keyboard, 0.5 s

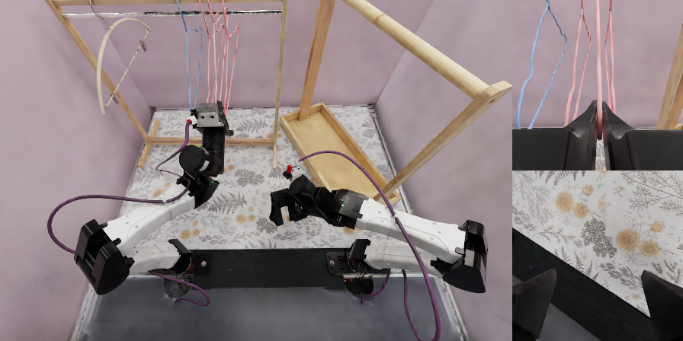R 75 714 269, -51 76 41, 84 34 42, 93. L -113 440 479, 2 -41 91, 100 -6 -4, 3. Camera 852, -2 86 52, 100 2 0

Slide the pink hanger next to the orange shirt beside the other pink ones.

L> a3 f9 w10 k1 q1 j1 x3
